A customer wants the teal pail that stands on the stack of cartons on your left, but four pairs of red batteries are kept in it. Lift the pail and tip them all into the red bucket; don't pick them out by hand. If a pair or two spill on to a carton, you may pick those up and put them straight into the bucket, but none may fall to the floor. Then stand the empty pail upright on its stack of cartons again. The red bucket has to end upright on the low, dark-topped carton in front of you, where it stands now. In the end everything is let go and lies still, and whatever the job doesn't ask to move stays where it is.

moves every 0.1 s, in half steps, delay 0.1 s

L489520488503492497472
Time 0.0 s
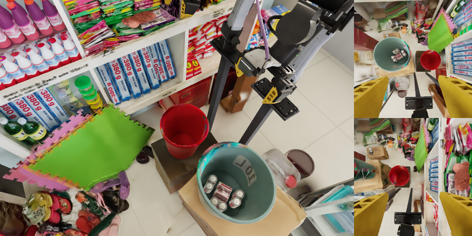C561 R493616424462589476447500585093 L544615336457587476448498585093

L479540479506486494472
L466562467508478488486
L459572458509474486500
L460562458505472489500
L464558455505470491500
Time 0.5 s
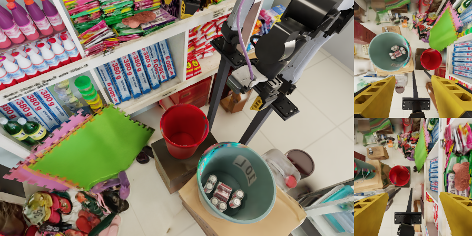C561 R493616424462589476447500585093 L539625333465591479441497581066

L462558455505468491500
L458564453505468489500
L471548466505476491500
L471546466502476492500
L468544463502472492500
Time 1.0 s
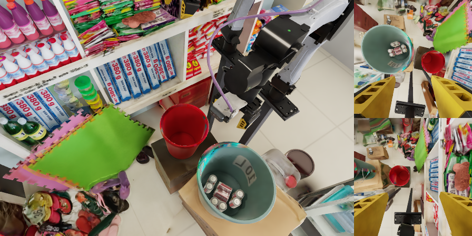C561 R493616424462589476447500585093 L532638325477595480429497570066

L459556456504470489500
L467542465502476492500
L466536462500476492500
L464532460500474494500
L456544453503470490500
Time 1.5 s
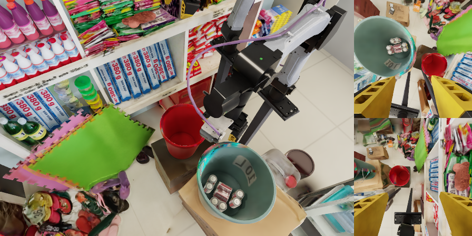C561 R493616424462589476447500585093 L526649320486597482420500560066

L470540468503476490500
L473544471504476489500
L473544471504474489500
L467548465504474487500
L480546477507478485500
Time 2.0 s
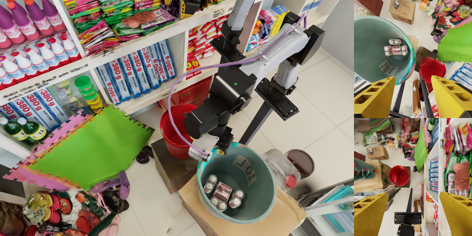C561 R493616424462589476447500585093 L518659312492598483412501548066

L494544486507480485500
L506534495507482485500
L508530496505482485500
L509530497505484485500
L511530499507486483500
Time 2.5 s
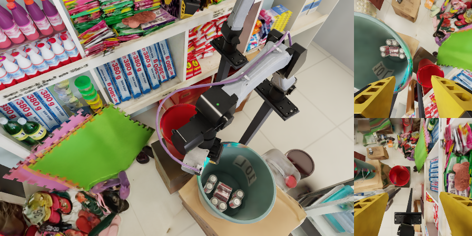C561 R493616424462589476447500585093 L513669307497599486408503538066

L512524502507488485500
L514520502505490485500
L516518503505490485500
L516518503505490485500
L514520502507492485500
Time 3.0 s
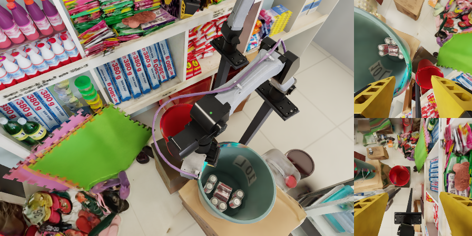C561 R493616424462589476447500585093 L512672306500599487406504534066

L517516505507494485500
L519510506504494487500
L520506508504496487500
L520504508504496489500
L520504508504496487500
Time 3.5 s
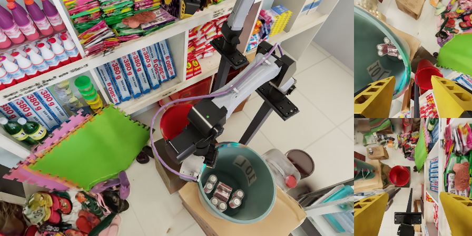C561 R493616424462589476447500585093 L512674306501599488405505532066

L522504509504496487500
L519504508504498489500
L515504507502498492500
L509502505
L504502501
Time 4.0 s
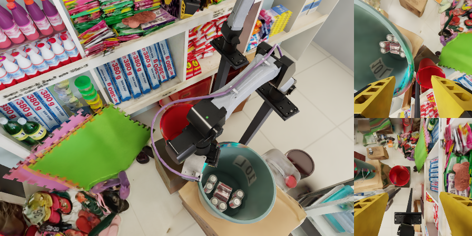C561 R493616424462589476447500585093 L514674307506599489405509531066

hold
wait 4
L503518503
L508536507
L510558507
L504562499
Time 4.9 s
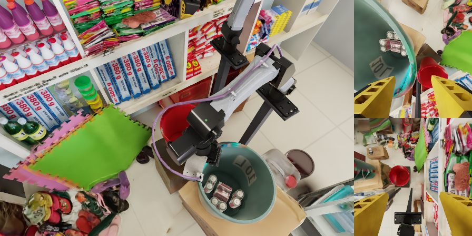C561 R493616424462589476447500585093 L517681309511599493406512531066

L493552487493502510500
L487544481490502512500
L485540481492502512500
L486526483493502510500
L490528484496502507500
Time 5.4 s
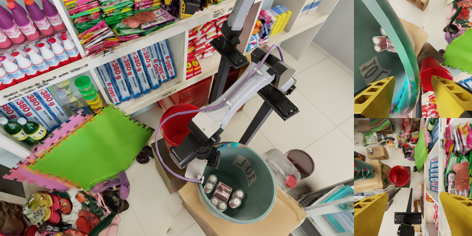C561 R493616424462589476447500585093 L517689309509599492406511531066

L495532488496502505500
L499536491
L502536492
L501532490
L501530490
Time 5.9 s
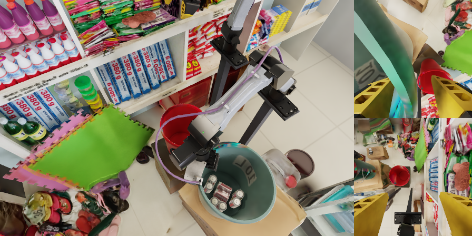C561 R493616424462589476447500585093 L517693309508599491405510531066

L502530488
L503526490
L503522490
L505516491
L505512491
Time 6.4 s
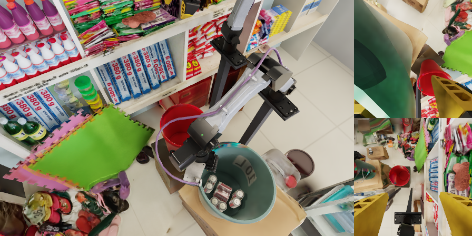C561 R493616424462589476447500585093 L516696308507599490405510531066

L505512491
L507512492
L504510493
L502506494
L499502497
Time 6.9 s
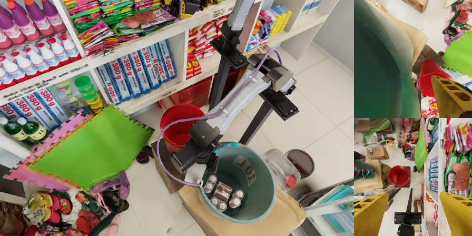C561 R493616424462589476447500585093 L517697307507599490405510530066

hold
hold
hold
hold
R507516490497502497500 L499498502500500500460
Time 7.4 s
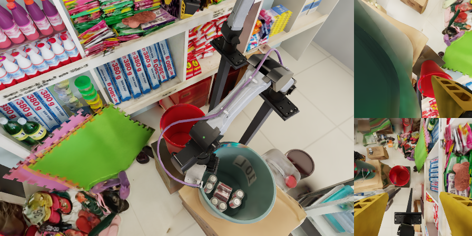C561 R493616424462589476447500585093 L517697307506599489406510531066

R515530479494506494500 L499498502500500500460
R525550468489512488500 L499498502500500500460
R532550458482514490500 L500498500500500500474
R522524469482514499500 L497498503501498503485
R521524467480516498500 L500500506
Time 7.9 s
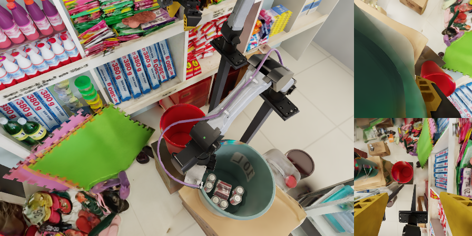C561 R497627420470592476450506586093 L517697306506599489406509532005

R521530458476516497500 L500500508
R524534457479514494500 L500500506
R525538453477516493500 L512488502505498504496
R522538448475518492500 L522476496507498511496
R522534455475516492500 L522472496507500511496
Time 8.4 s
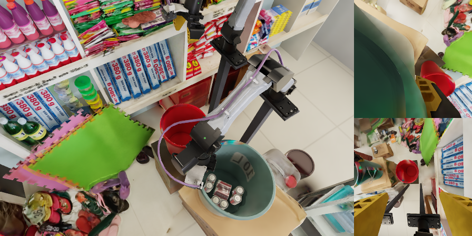C561 R503639414474592472459516590093 L517697306505599489406509532005

R523534453473516492500 L537458488511500518496
R522538448473518492500 L550446480513498525496
R523532453475514492500 L551442478515498526496
R522534448473516492500 L559436470516496530496
R521538446471518491500 L568436469517496533496
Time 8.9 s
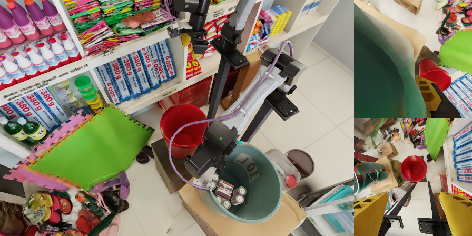C561 R507650408479592466467526591093 L522692304495600494406498533005

R520532450473514492500 L563444478515498528496
R518532449474516490500 L565438472515498528496
R517534445472516489500 L566436474515498528496
R518534449474514490500 L561436479513498525496
R518538447474514488500 L545418483509492519496
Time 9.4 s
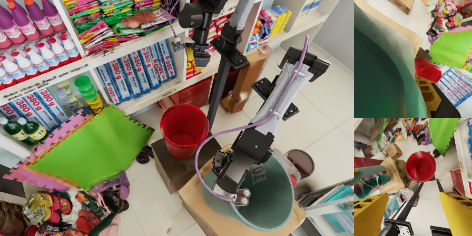C561 R513663400484590459479538590093 L533683298476597503407476529005

R515536444474516488500 L524402489507486513496
R517540445475514486500 L511390493506482508496
R520548443476516482500 L494370494503472505496
R521554439474516482500 L473356492498466508496
R519542445476514484500 L463358484489468509496
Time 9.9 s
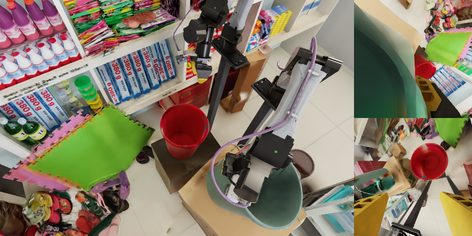C561 R517674393488587452490547588093 L537677298476596510405474515005

R520542443476514484500 L451360483484468512496
R519542437474516484500 L441366486482466511496
R518538443475514486500 L449374490482468511496
R522542442476514484500 L453382498484466510496
R523540438474516484500 L460388502486462506496
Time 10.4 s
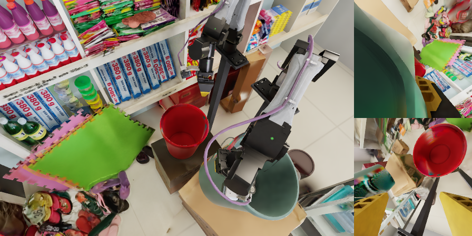C561 R522685386492584447501554584093 L528668298473596505404473501005

R522534444476514484500 L471392499486462504496
R525538445474514484500 L468390503484460505496
R525536441472516483500 L461392503484458505496
R525530445476514484500 L466394500481464507496
R530532444474514484500 L460392507481462509496
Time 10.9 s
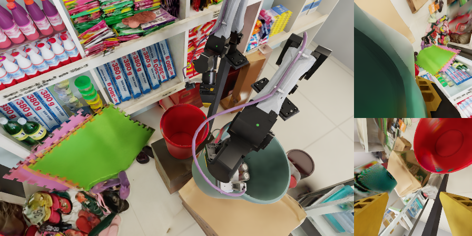C561 R528697380496581441514559580093 L521664302476597502404477482005

R529532440472516483500 L457394510480460511496
R527528448474514484500 L464398508481462509496
R530530444474516484500 L459396512482460511496
R530526436469518484500 L454394515481458513496
R527522441471516487500 L461398511479462512496
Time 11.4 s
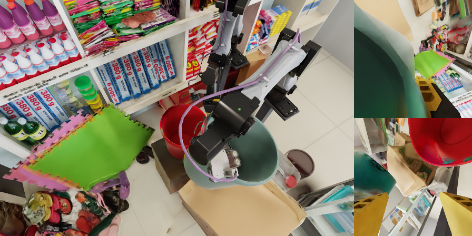C561 R535709373501576435527563573093 L513662307479598497409479465005

R521522438471520487500 L454406526482460511496
R514514429468522488500 L453410531484460512496
R512514428468522490500 L455408530484462512496
R506506433469520491500 L458410527483468514496
R497498441473518494500 L468410522485472514496
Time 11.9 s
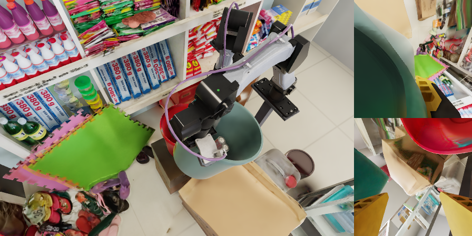C561 R543720365502569427540566564093 L503661317482598491417480449005

R496492446476514497500 L479414514486476512496
R497496455480512498500 L483414507484480512496
R500500466484510497500 L486414504484484510496
R500502473489508496500 L489412503484486510496
R499500477489508496500 L488412505486488512496
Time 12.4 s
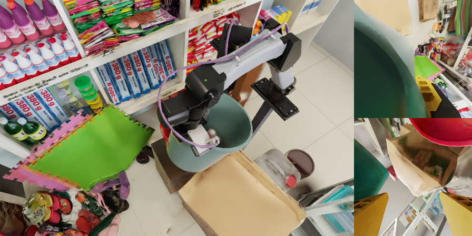C561 R544721358500562422545570555093 L499661321484598488422480441005

R501500477490506499500 L491412508488490513496
R503504478490506499500 L493412510488490513496
R504504480492506500500 L491412508488492513496
R501500484492504500500 L494412505488494511496
R497496489494504500500 L498412499488496511496
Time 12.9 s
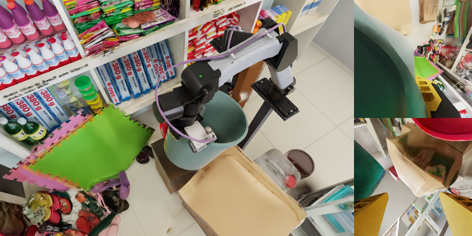C561 R544723356499560420547571553093 L496661323484598487424479439005

R497496491494504500500 L501412496488496511496
R497496491496504501500 L506412495488498511496
R497498491 L506412495488498511496
R498498493 L505412497490498512496
R501498496 L503416497490498512496
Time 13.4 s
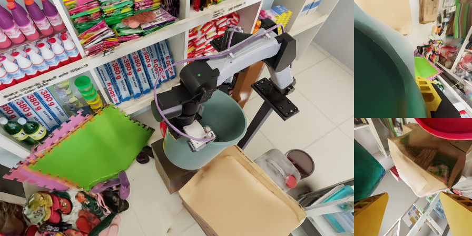C561 R544722355498558419548572550093 L496660323484598486424479438005

L503428499490498512496
L502442501493500510496
L502454501493500510496
L501460503495500509496
L497470501496500507496
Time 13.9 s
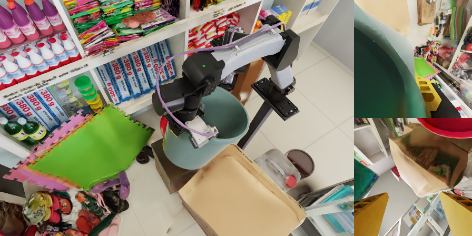C561 R544722354497558418548573550093 L497653323482597483425476438005

L494484498496500505496
L490498497
L491506495
L492506493
L492506493
L492506493
L492506493
L493506496
L495506496
L495506496
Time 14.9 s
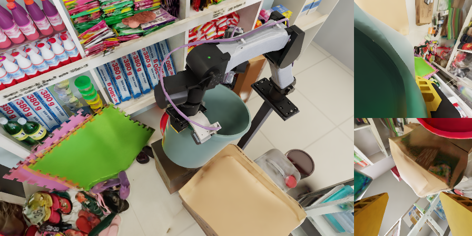C561 R544722354497558418548573550093 L497650323481596482426473438005

L497506497
L499506497
L500508500
L500508500
L500508500
L500508500
L500508500
L500506500
L500506500
L500506500
L500506500
R483498486496500499500 L493500496497498503496
R465496470492500500500 L486494491494498506496
R443492453489502501500 L476486489491496510496
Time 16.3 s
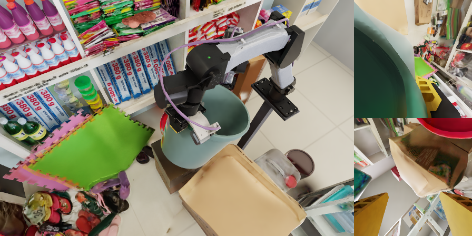C561 R543722354497557418548573549093 L497650323480596481426472438005

R432492443487500500500 L469478486485494514496
R448498459492498500500 L468476488487494515496
R450504464496494501500 L461470490485496516496
R446504465495494503500 L457464489483496520496
R439502460493494502500 L457462489483496520496
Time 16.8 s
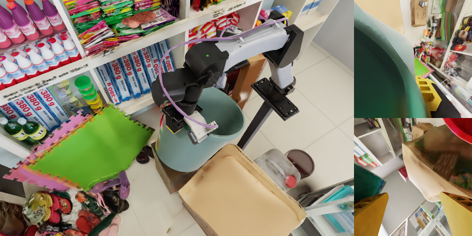C561 R530719344493549413549577540093 L493648321476594474430465438005

R428496457490496505500 L454458492483496522496
R422490455487498507500 L455456497483496522496
R425486458485498508500 L458456500483496520496
R419482458484498510500 L456454505483498522496
R412478460482498511500 L455452509483500522496
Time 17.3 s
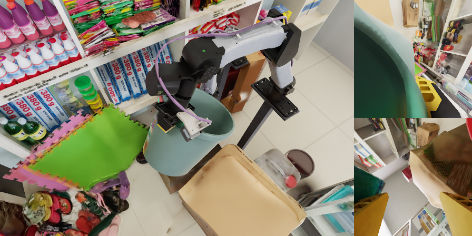C561 R517720338491544411550580535093 L486645320468588466435453440005

R412474460482498511500 L457452510483500522496
R405468462481500515500 L455452516485502522496
R402464465480500517500 L454452519484502524496
R404462466480500517500 L456452520484502524496
R398458471479500521500 L454452526484504524496
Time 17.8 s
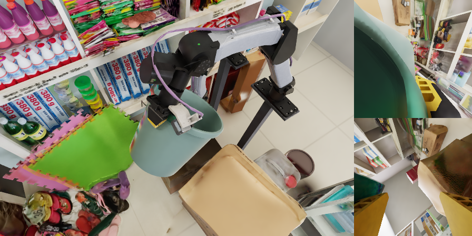C561 R502720333489538408548583529093 L478641323460582459440443444005

R393456473479502521500 L455454530484504526496
R394454476478502523500 L457454531485504527496
R388448482476504524500 L457450537485504529496
R381436484473506527500 L458440541484506531496
R381430484472506529500 L462436543484506533496
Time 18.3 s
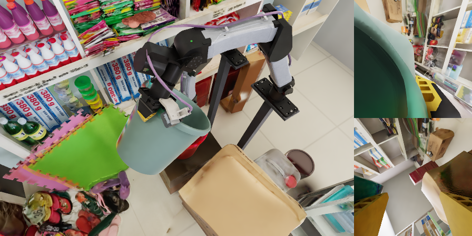C561 R489723333487534407545586525093 L470641327453576456443435450005

R376422489471506533500 L464430548483508535496
R373412492470506537500 L465424552484508537496
R375408493470506537500 L468420551484508537496
R373404498469506539500 L468420555484508537496
R369400504469506541500 L469424560484510539496
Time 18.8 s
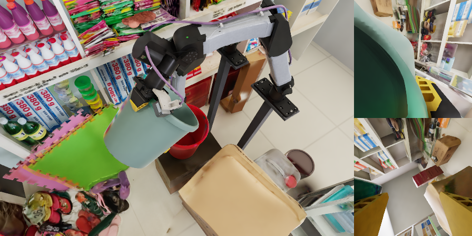C561 R474723335482527406539590519093 L463640336443568453448426457005

R375398505471506541500 L472426558486510540496
R375394512472506544500 L474426563485512541496
R400394505473506540500 L480428546487510536496
R397388508474504544500 L480426550486512538496
R397386508473504546500 L480426550486512538496
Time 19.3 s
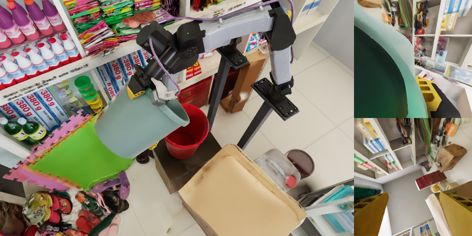C561 R458723340477521405532594513093 L459639346433558454454419464005

R412386500474504542500 L484426539487510536496
R402378512473504546500 L487424550486512540496
R416380508474504542500 L488426538487510536496
R403374516475504549500 L491424550485514541496
R415376509476504545500 L488424538488512538496
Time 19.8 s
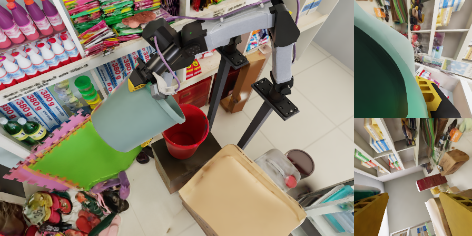C561 R450723344476516404525596510093 L458638353427551455459414470005

R426376502476504543500 L489424528489508536496
R423374506476504545500 L488424532489508536496
R409366518475502553500 L498426546486512544496
R416368516476502551500 L500426542486512544496
R425370512478502545500 L496424534490510541496
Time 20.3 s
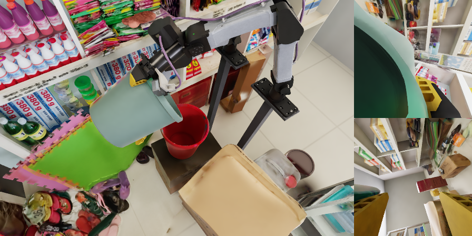C561 R444722347475512404517598508093 L459638358421544456464410474005

R418362523476502551500 L497422545486514544496
R429366514476500549500 L497424537488512540496
R437370508478500545500 L497424530486510538496
R443372508478502544500 L493424529487510534496
R434360517479498554500 L510426541486514546496
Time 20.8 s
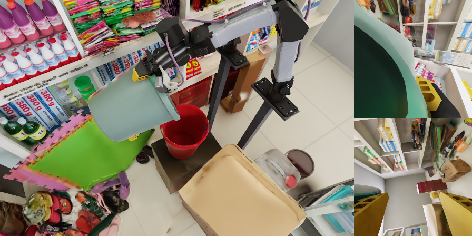C561 R439720351474509404512599506093 L460638362418538458469408476005

R439362515480498552500 L511428539486512544496
R444366512480498550500 L506424535488512540497
R437354520478496556500 L509424547486516546496
R440356513479498554500 L507424538486514546496
R447360509478498550500 L505424531489512543497
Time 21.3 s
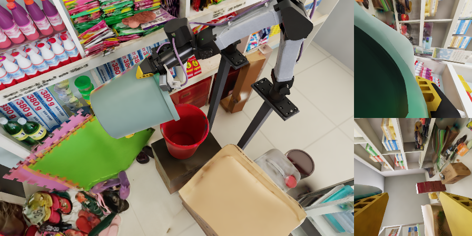C561 R435718354476505403504600505092 L463638366413530460476405480005

R450352512479496554500 L513422533490512547497
R453356509480496552500 L511424531488512545497
R458360506480496550500 L510424528489512543497
R458354514480492557500 L518424537488516545497
R462358513481492555500 L516426536487516542497
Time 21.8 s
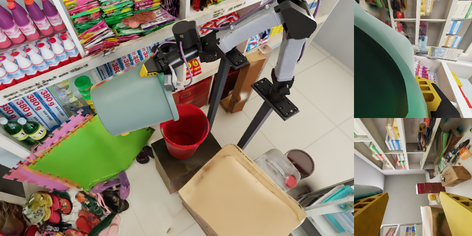C561 R431715355475503403500600503092 L466638367411523460483403481005

R465362510482492553500 L512424535488516540497
R468356515482490557500 L519424539486518544497
R469358511483490555500 L518426537487518542497
R470350516484486560500 L531424541485520548497
R473352513482488557500 L522422543486520544497
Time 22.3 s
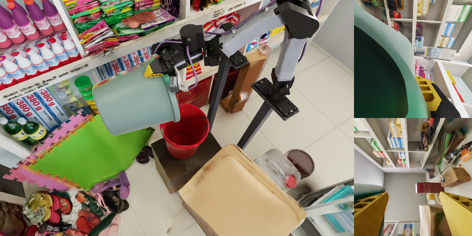C561 R430713357479502402495600503092 L469638366410517459490402481005

R474356509483490555500 L516420545486520540497
R478350510482488557500 L525420548485524543497
R473350506483490555500 L521420542488522545497
R472350502482494553500 L517418534491520543497
R470352497480496550500 L507414531491518541497
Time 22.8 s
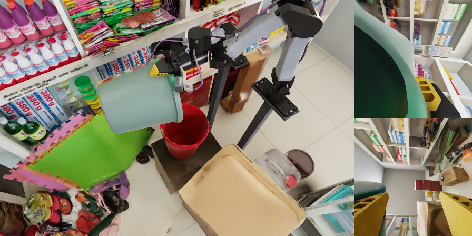C561 R431712359484501401490599503092 L473639369409513461493401484005

R468352496480498550500 L505414531491518541497
R468352496480498550500 L505414531491518541497
R470354497481498549500 L505416531492518539497
R475348501482492553500 L520418531494518546497
R487350500483488554500 L535424528497518551497
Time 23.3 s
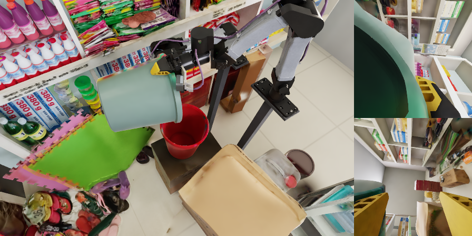C561 R429708359485498401485599501092 L474637370407509463496401487005

R499356497488482553500 L548432521499516556497
R506362494489480549500 L550436515500514554497
R508360488490482547500 L545430510501512552497
R507356483490482547500 L539422508501512552497
R505364485489486543500 L527422506502510547497
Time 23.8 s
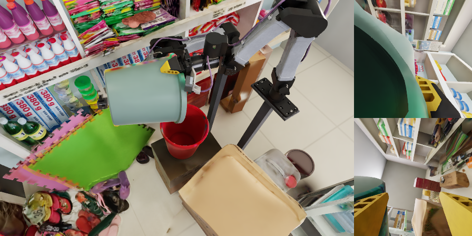C561 R429702361493495400474596497092 L482637372405497468507401489005

R507370485490486541500 L525424506503510545497
R509374484490486541500 L524426505503510543497
R514376481491484541500 L526428504503510543497
R517378480491484541500 L527428502503510543497
R519384481492484539500 L527432502503512543497
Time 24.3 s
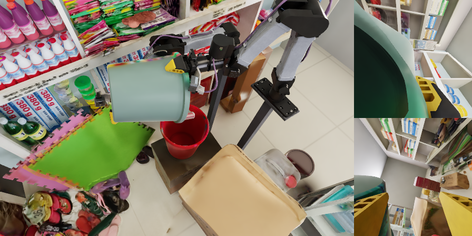C561 R428695361496494400468595495092 L486635372406489469515402489005

R523394480493482537500 L526436504504512541497
R525406480494484534500 L521442506503512537497
R525414480494484532500 L515444507504512535497
R522416482492486531500 L510444507505512533497
R522418482493486529500 L508444507503512532497
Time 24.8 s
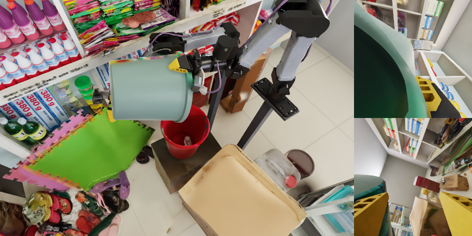C561 R428692361498493400464593494092 L488634372406485470519402489005

R522420482493486529500 L508444507503512532497
R523420480493486529500 L508444507505512533497
R523424480494486527500 L508446507505510531497
R525430480494486525500 L508448507504508528497
R525440480495486524500 L506452508504508526497
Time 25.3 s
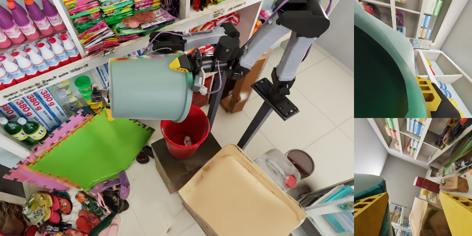C561 R428689362498492400462592494092 L488632372406483471521403489005

R527452481495486522500 L504460508505508525497
R526464483497488518500 L503466509504508520497
R526472483497488516500 L501470509505508518497
R527480481498488512500 L501476509504508516497
R524482482499490510500 L500476508504508516497
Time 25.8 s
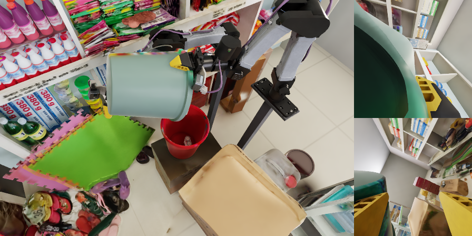C561 R428684361500491400457590491092 L489629371407478471526404489005

R524486482500490508500 L499478510504508514497
R522490482500490508500 L499480510504508514497
R522494482500490506500 L499484510503508511497
R522496482501492504500 L498486508503506511497
R522500482501492504500 L498486508503506509497
